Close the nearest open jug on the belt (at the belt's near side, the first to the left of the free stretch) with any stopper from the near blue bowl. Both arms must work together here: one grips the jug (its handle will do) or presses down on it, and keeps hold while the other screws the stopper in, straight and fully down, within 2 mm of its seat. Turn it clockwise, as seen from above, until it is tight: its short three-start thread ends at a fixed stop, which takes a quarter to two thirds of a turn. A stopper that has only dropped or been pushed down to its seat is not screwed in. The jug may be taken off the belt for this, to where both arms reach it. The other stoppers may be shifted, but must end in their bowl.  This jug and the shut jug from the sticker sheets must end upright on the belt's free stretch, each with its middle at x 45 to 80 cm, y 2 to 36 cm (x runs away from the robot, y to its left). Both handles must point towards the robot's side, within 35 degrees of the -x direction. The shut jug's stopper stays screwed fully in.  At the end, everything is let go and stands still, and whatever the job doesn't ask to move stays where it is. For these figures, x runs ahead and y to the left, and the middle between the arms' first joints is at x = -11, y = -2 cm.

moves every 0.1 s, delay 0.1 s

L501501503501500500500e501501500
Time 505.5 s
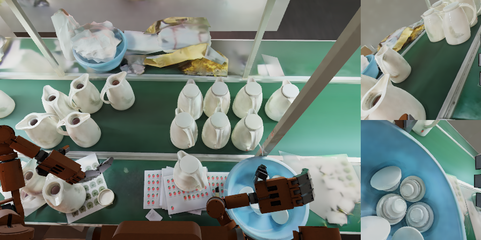C562 R601766323501583555422466552114e575762229 L383760349499532595600500501121e345740280

L506501512505499501500e504503500
L510503524510497503500e507505500
L513504534515497504500e509507499
L514503543519497506500e512509499
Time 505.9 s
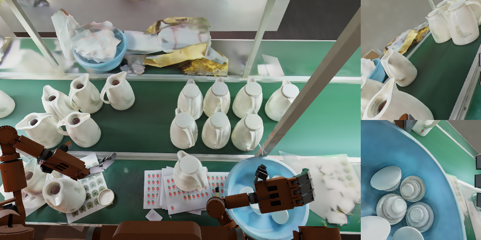C562 R601766323501583555422466552114e575762229 L386760356496521598600502503121e346741280

L514499550523497508500e514510499
L514493554528498510500e516511498
L512485555531499512500e517512497
L512476552532501514500e518512497
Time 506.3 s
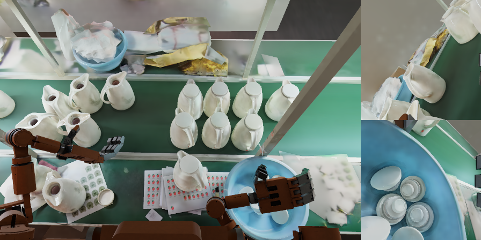C562 R601766323501583555422466552114e575762229 L392759377494484598599512508121e352745279

L513467548534502517500e519511497
L514459542534502518500e519511496
L514454533533503519500e518510497
L515450524531503520500e517509496
